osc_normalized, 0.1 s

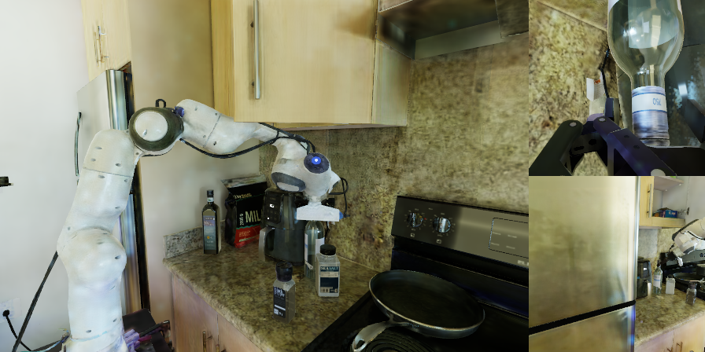R 723 -83 263, 58 50 -64, -65 76 1, 68. Camera -38 -734 546, 61 78 -14, 78 -62 -1

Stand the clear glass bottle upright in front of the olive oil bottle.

[0.002, -0.002, 0.000, 0.000, 0.000, 0.000, -0.47]
